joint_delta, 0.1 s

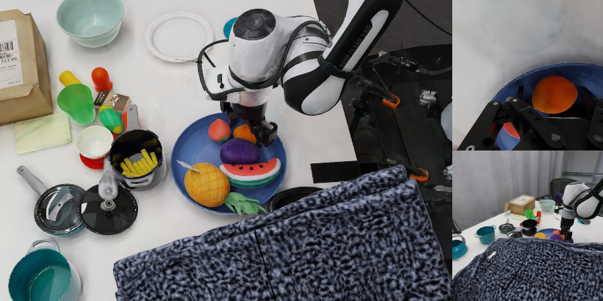R joints -10 21 9 -133 -7 155 -35, 520 -4 25, 0 0 -100, -66 76 0, 78. Camera 606 569 943, -3 -50 -86, -100 8 -1

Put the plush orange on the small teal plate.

R500495500495500499500496
